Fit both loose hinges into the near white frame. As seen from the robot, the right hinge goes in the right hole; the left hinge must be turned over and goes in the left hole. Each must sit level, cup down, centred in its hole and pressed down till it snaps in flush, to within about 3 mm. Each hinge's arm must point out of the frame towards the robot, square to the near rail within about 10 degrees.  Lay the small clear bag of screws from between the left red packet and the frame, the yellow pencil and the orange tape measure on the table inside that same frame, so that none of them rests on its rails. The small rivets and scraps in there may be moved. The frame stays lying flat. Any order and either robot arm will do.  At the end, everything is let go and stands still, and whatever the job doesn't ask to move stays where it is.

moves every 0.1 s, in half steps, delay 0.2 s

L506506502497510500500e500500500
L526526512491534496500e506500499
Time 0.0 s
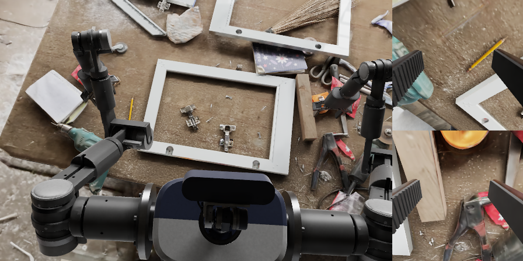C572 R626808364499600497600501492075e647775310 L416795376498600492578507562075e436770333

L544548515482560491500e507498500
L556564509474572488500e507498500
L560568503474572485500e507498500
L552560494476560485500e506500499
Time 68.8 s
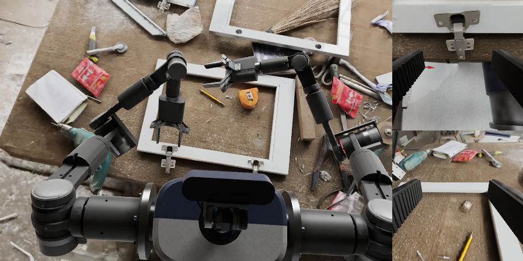C572 R507779392408538504508508599073e623771321 L476806334489579439599501484073e424766341

hold
hold
hold
hold
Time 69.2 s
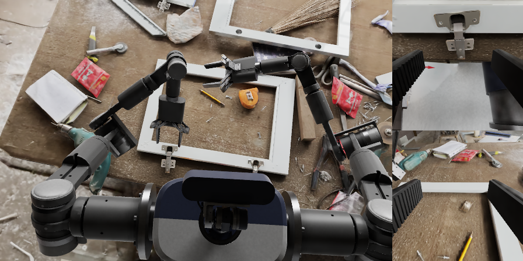C572 R507779392408538504508508599073e623771321 L476806334489579439599501484073e424766341

done
